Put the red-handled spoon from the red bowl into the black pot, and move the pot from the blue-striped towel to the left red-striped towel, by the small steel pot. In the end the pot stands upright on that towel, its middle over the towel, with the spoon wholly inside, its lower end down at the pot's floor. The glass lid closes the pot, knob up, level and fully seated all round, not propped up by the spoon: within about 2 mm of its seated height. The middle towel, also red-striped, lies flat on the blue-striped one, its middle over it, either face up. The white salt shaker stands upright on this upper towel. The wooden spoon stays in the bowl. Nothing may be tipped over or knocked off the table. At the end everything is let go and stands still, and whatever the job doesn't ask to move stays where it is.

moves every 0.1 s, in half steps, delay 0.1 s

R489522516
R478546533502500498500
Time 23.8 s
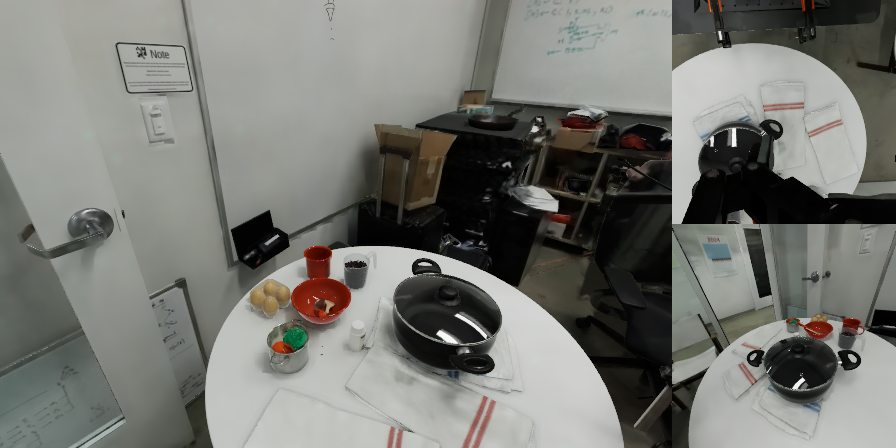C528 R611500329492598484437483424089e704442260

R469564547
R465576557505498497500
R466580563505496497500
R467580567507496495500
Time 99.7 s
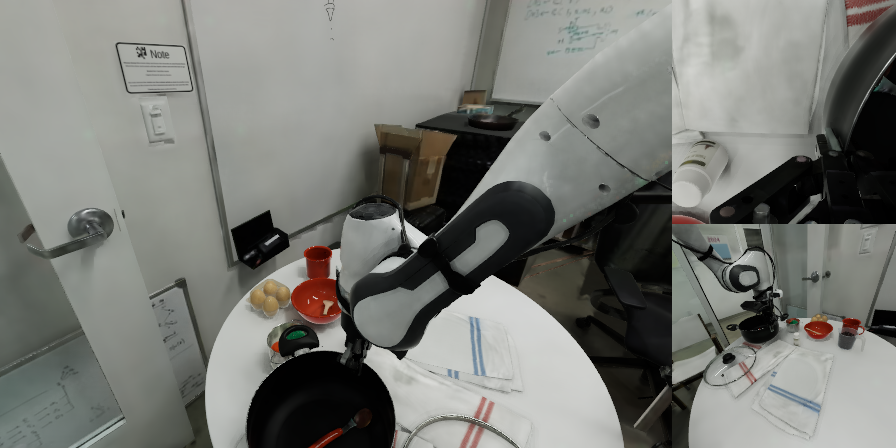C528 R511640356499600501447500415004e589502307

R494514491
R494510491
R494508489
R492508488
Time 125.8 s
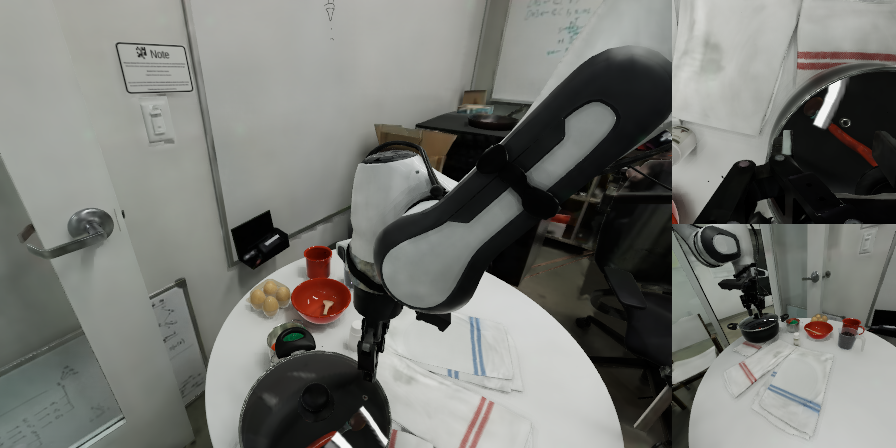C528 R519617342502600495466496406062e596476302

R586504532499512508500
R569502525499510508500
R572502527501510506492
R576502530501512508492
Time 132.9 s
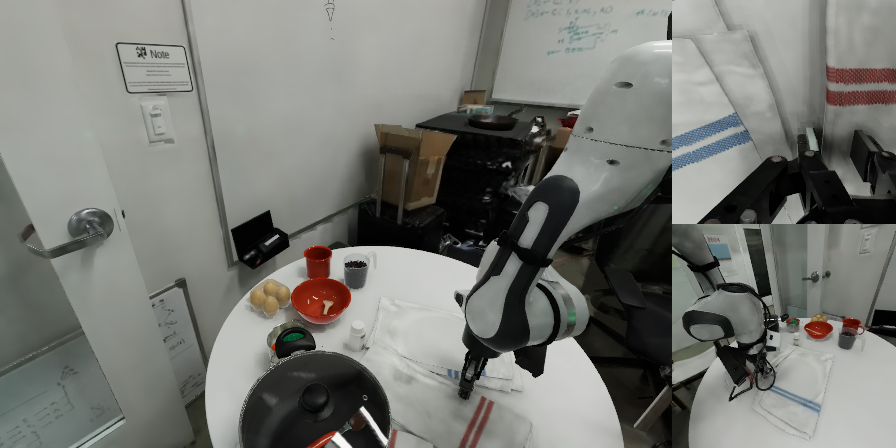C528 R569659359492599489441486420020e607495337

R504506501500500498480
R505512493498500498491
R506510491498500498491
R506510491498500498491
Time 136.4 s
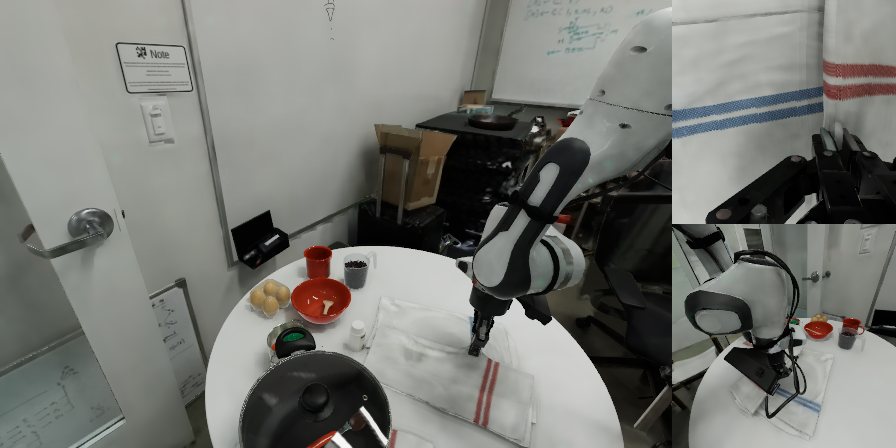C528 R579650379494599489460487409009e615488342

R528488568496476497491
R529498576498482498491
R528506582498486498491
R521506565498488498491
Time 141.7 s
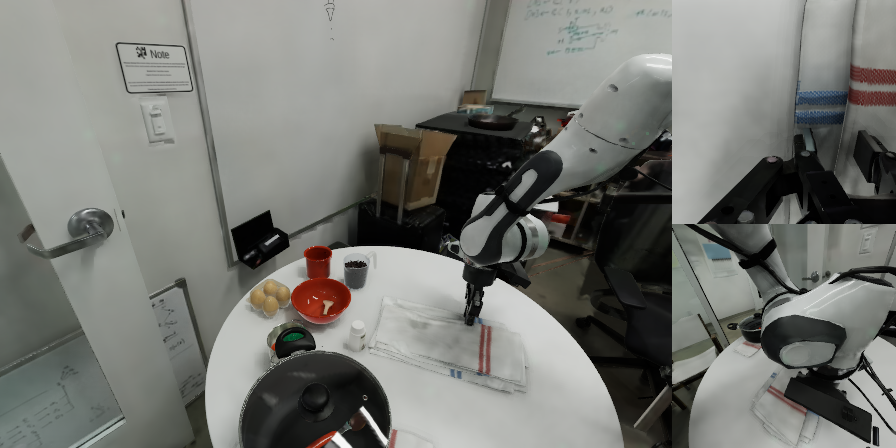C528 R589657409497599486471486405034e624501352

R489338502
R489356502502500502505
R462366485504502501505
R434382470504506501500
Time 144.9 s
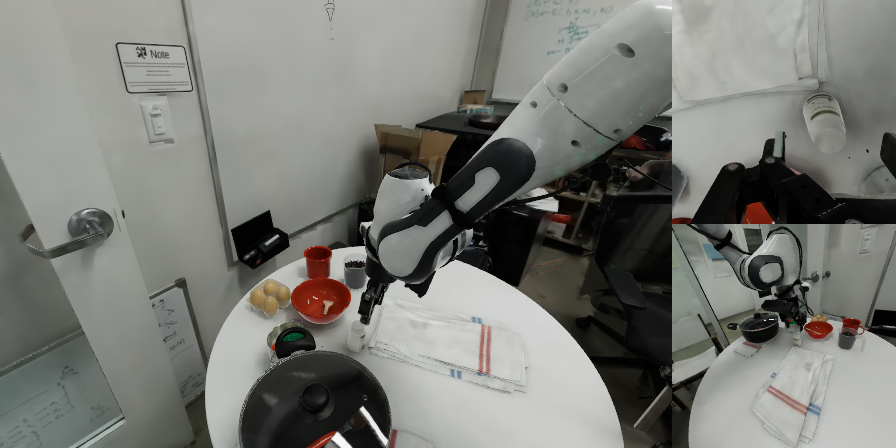C528 R520634389490599507452501412072e597500324

R471480505500506502500
R473480505500506502500
R473480503499506504500
R473480501499506504500
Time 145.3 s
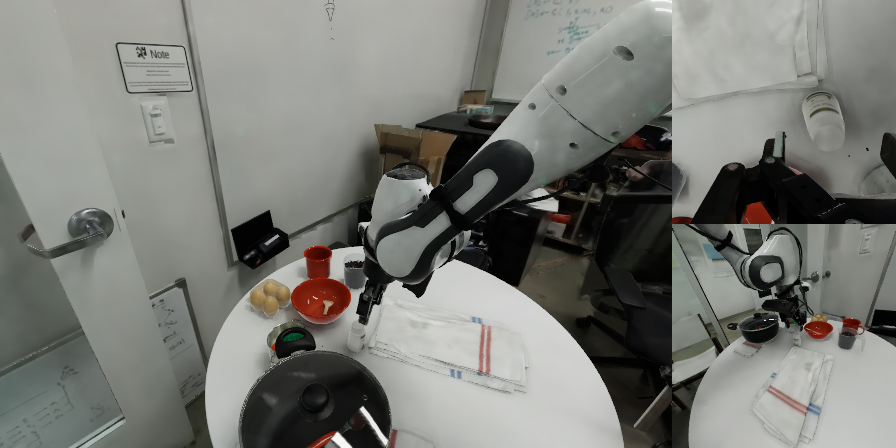C528 R520634390490599507452502412072e597500324

R478482500
R484488499
R494494501
hold
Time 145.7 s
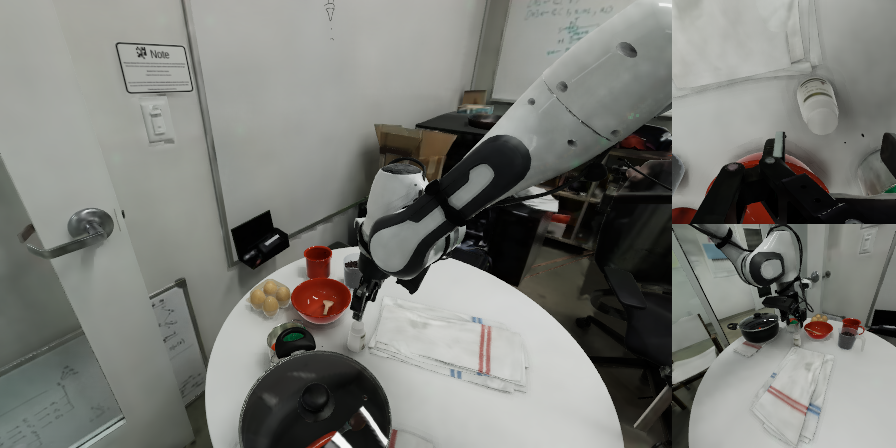C528 R516631389488599507450501413072e596500323

R504502503
R504502501
hold
hold
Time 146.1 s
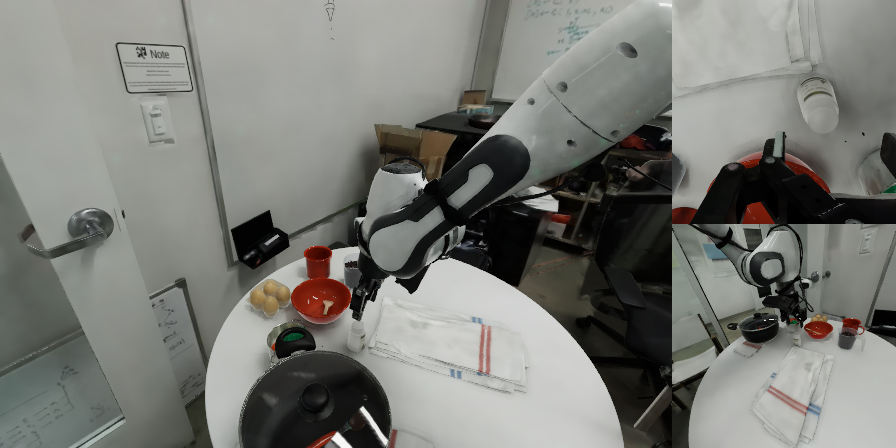C528 R517632390489599507450501414072e596501323

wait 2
R496528501
R491558504
R489574506
R484586507
R482582509
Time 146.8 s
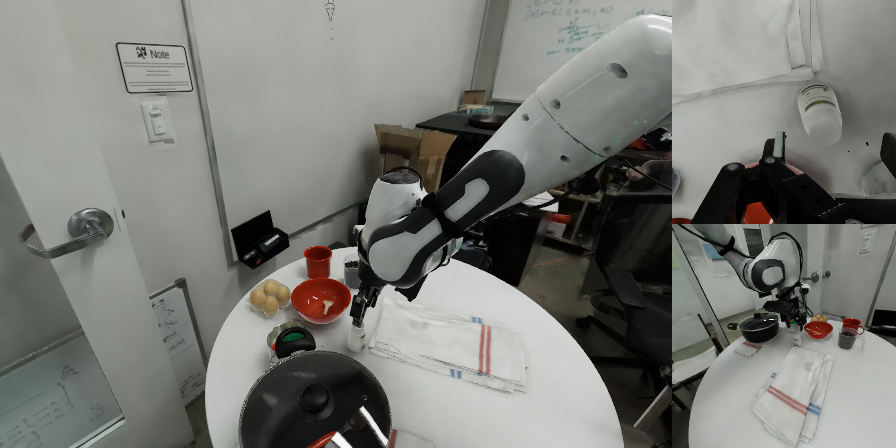C528 R517641390490599507450501413072e596508324

R478570510
R478556510
R478542510
R482534509
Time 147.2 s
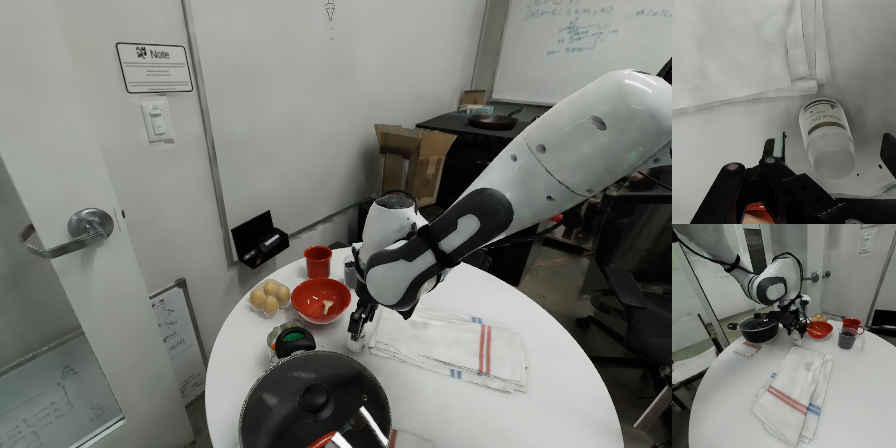C528 R516649390489599507450501413072e596517324

R484526509
R486524508
R488516508
R490516508
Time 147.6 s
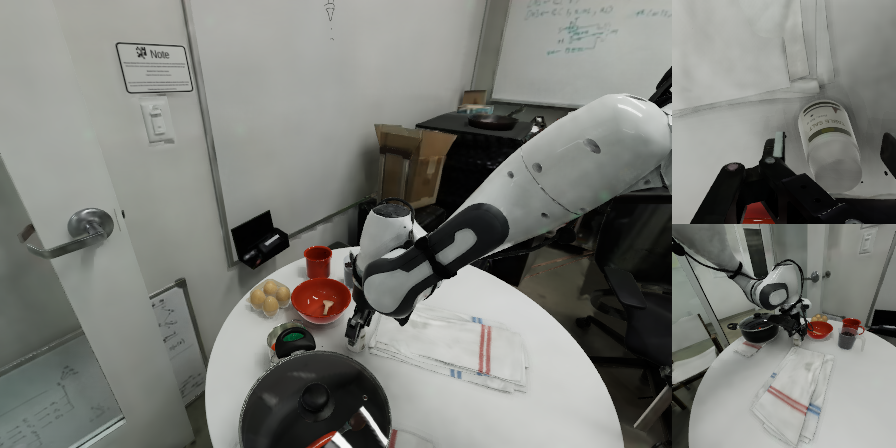C528 R515653390489599507450501413072e597523324

R493518507
R493520507
R495516507
R495510507
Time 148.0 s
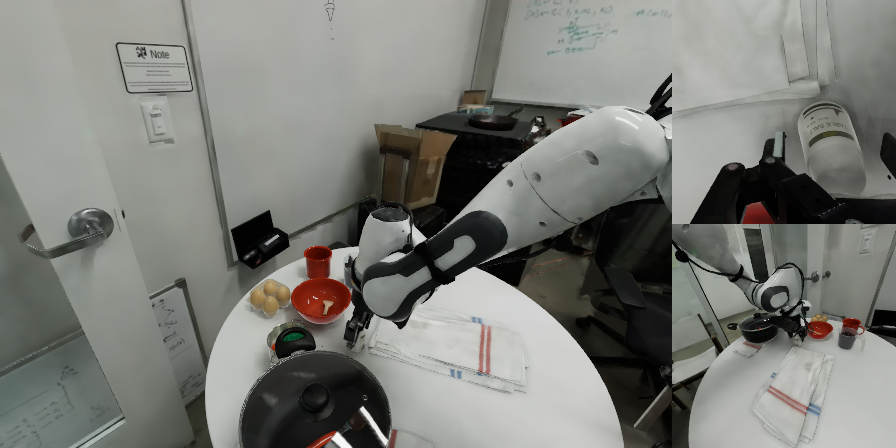C528 R514655390489599507450500413072e598526325

R495506507
R497502508
R497500506
R499500506
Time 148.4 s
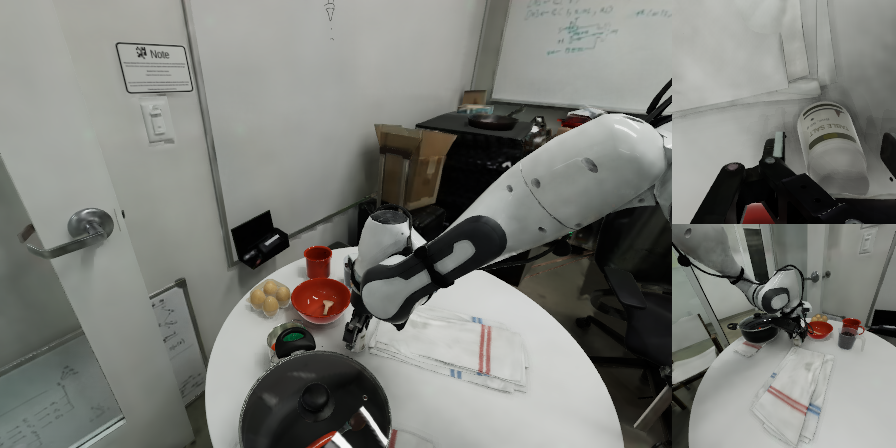C528 R513655391488599507450500414072e599528325

R499500504500498498460
R502502502500498498460
R500502500500500498460
R500502498500500500460
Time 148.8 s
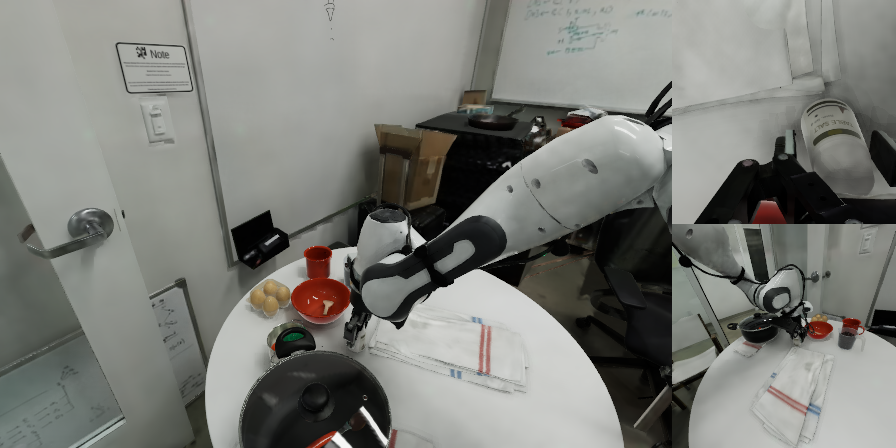C528 R513655392489599507450501413044e599529325

R500500498500500500460
R500500498500500500462
R500500498500500500463
R500500498500500500463
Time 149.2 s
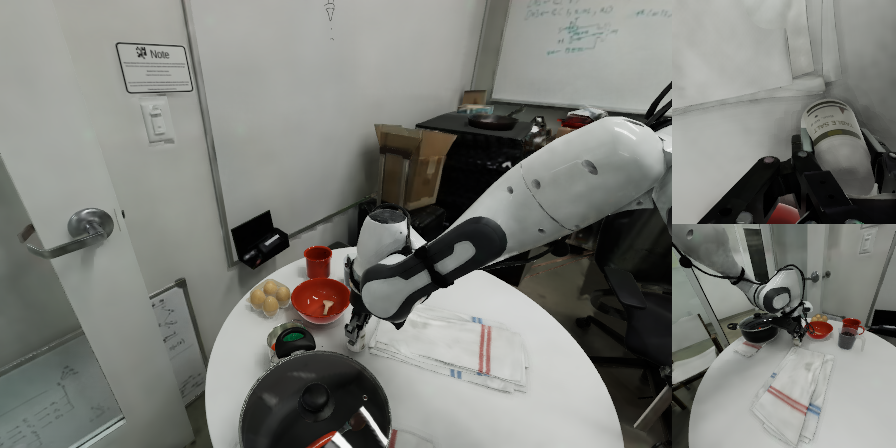C528 R513655391489599507450501413038e599529325

R500500498500500500463
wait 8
R500476498
R500450498
R502434498
R506422501
R535430500
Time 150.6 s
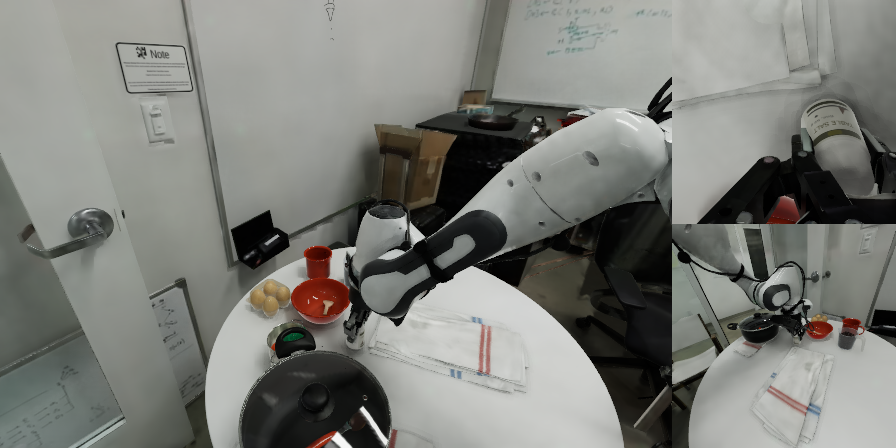C528 R512651392488599507450500414038e598524325

R563442499
R594460499
R612472498
R621476495
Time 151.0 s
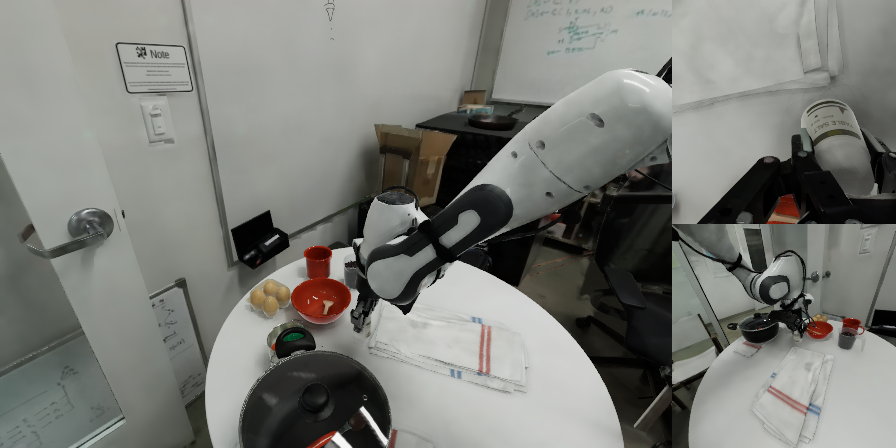C528 R520647393489599508449502414038e598514326

R592476494
R591472494
R592470494
R602472496
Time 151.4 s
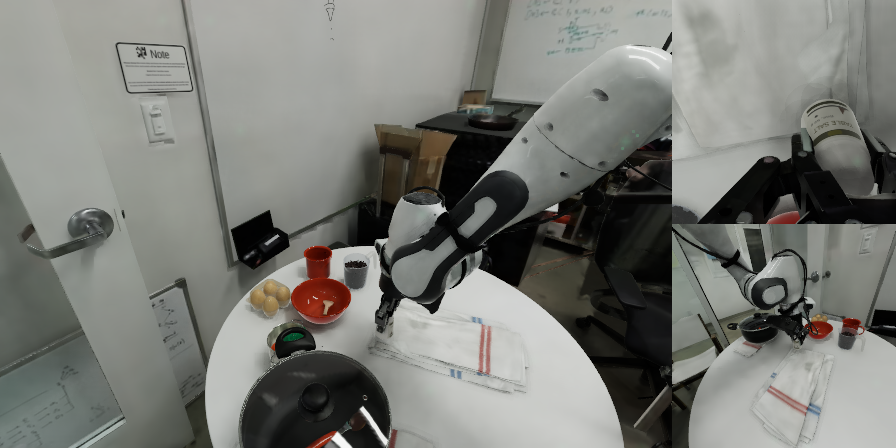C528 R532647393490599508450502414038e600505329

R582472497
R587472500
R591472500
R603474502
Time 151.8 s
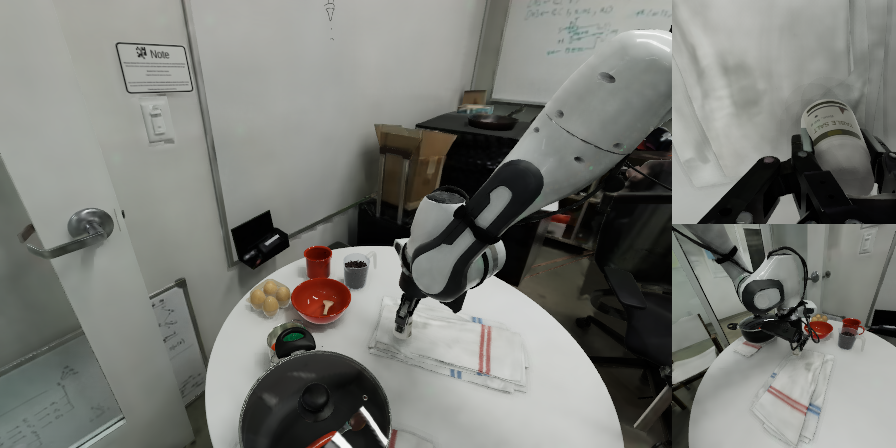C528 R543647393490599507450501413038e603500332

R583474503
R589476504
R589476504
R591478502
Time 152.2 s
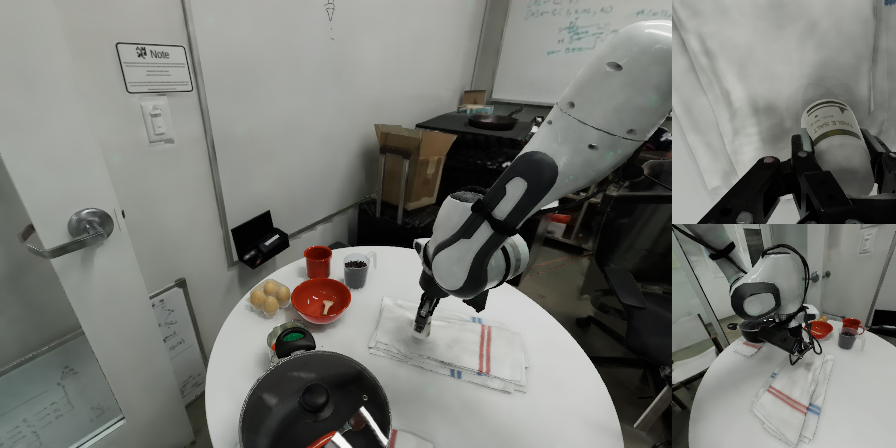C528 R555647394490599506450501413038e607495336

R583478503
R560492503
R540502503
R526510505
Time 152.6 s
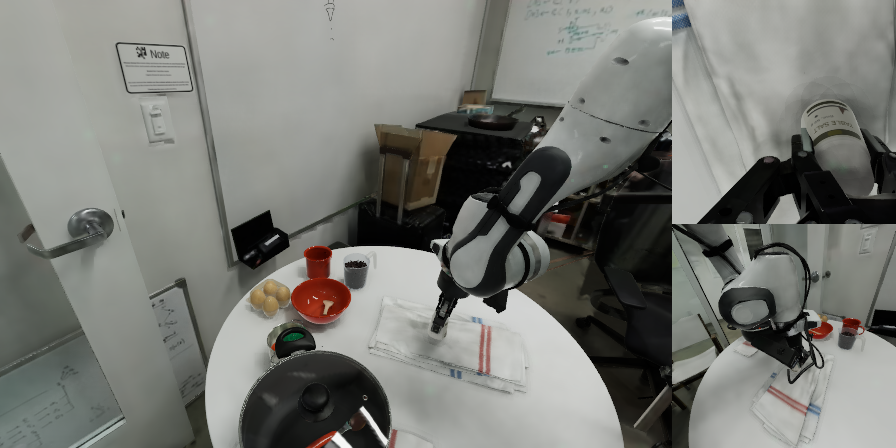C528 R563648394490599506450500413038e610493339

R517512505
R515516509
R514518513
R513516517
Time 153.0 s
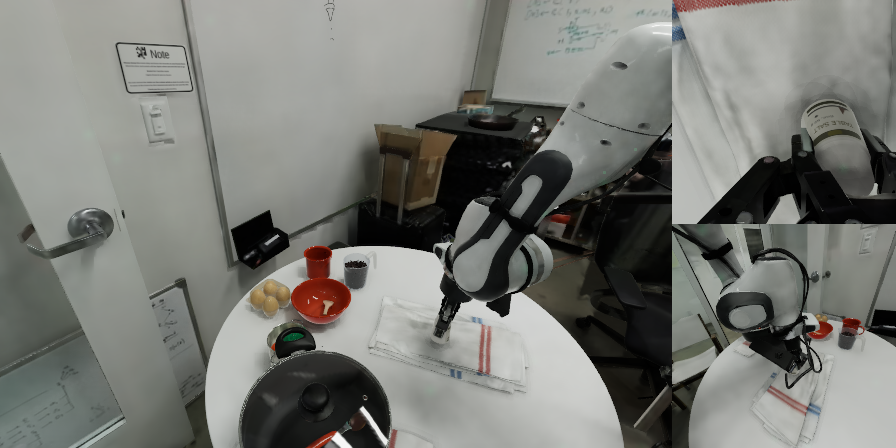C528 R564650392490599505450499413038e610494340

R511518520
R508518522
R508518524506500503490
R506514523506500503490
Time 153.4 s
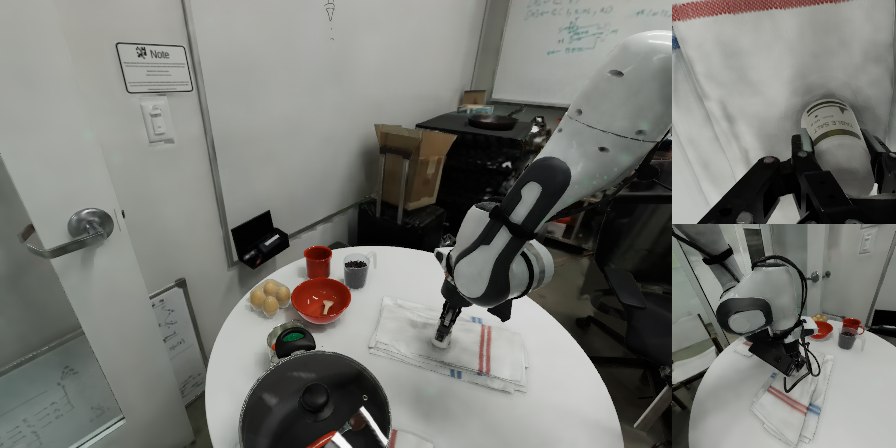C528 R565652391490599505450499413038e610496340

R506510523506500503490
R506506523506500503490
R506502523
R506502523
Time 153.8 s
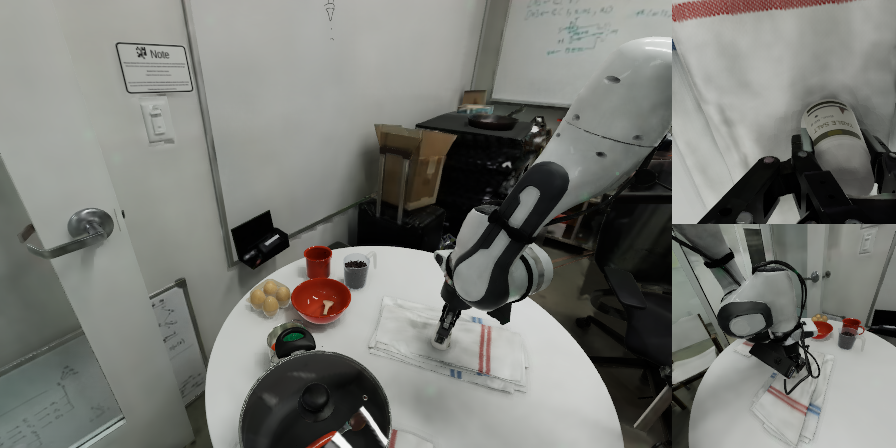C528 R565653391490599505451499413038e610497340

R506502523
R507502519
R505502515
R503500507
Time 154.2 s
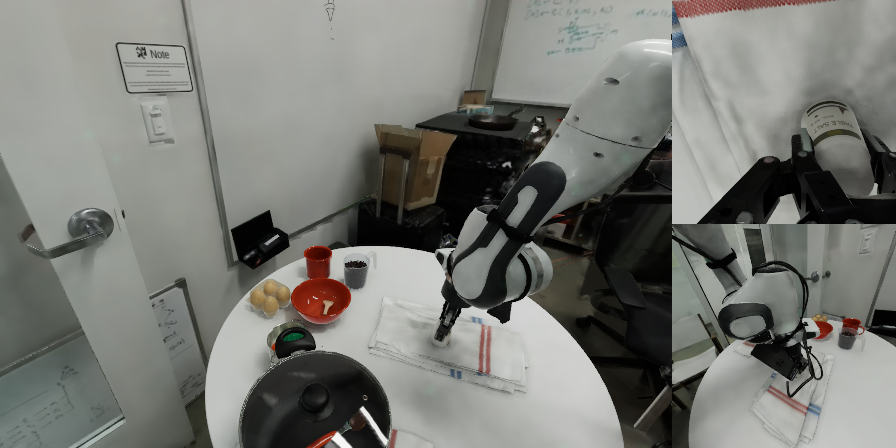C528 R565653394489599507450501413038e610498341

hold
hold
hold
hold
R498500498500500500537
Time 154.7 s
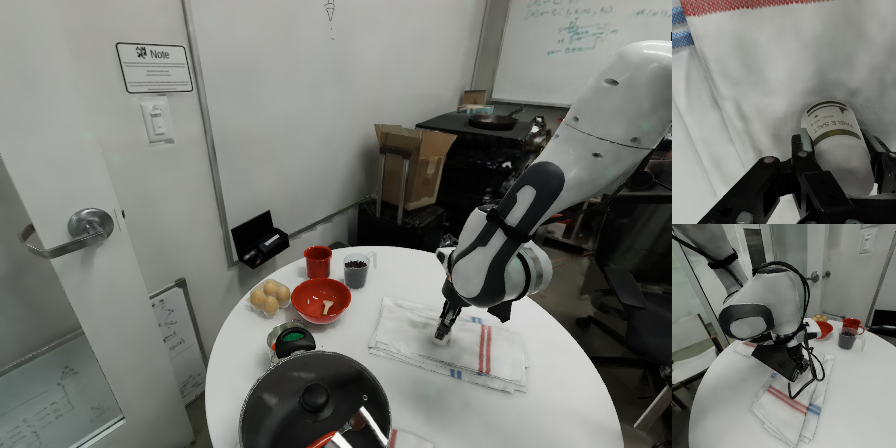C528 R566653395489599507450501413038e611498341

R498500498500500500537
R498500498500500500537
R500500498500500500529
R500500500500500500519
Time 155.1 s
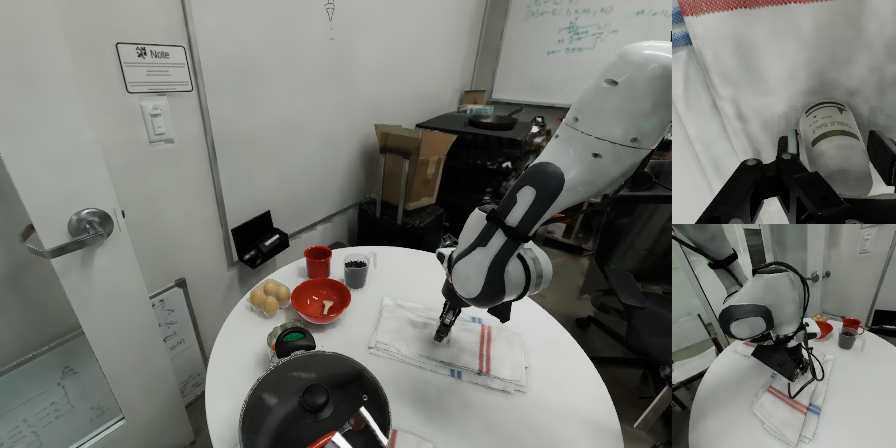C528 R565654394489599507451501413065e611498341

R500500500500500500509
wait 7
R500464500
R500428500
R505388497
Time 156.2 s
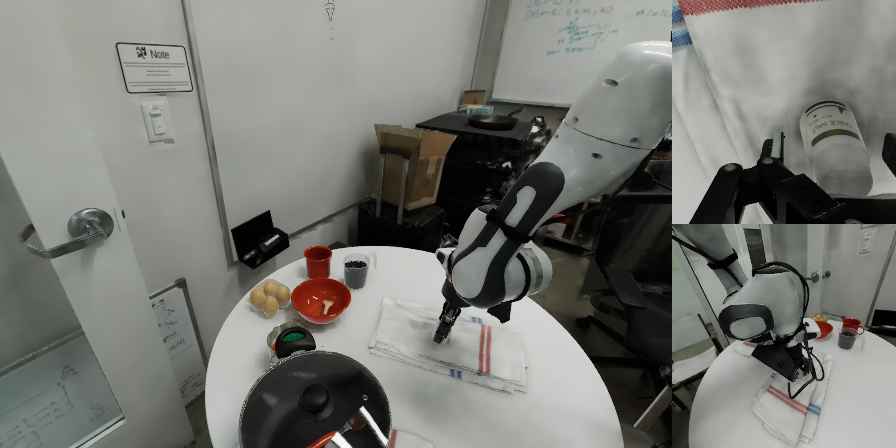C528 R565652395488599508450501413074e611495341

R512356490
R529340475
R544334459493500495500
R561342446491500494500
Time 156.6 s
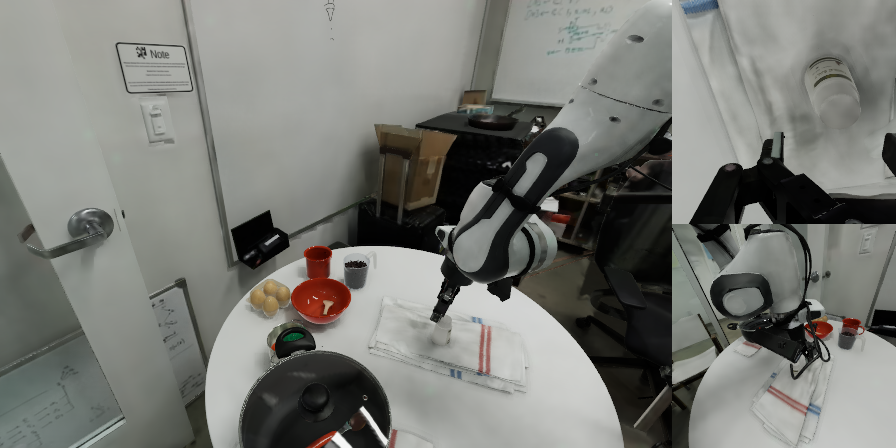C528 R563635398486598511450502413074e613483338

R570348438491500492500
R563390442491500492500
R552428450493500493500
R538462460493500495500
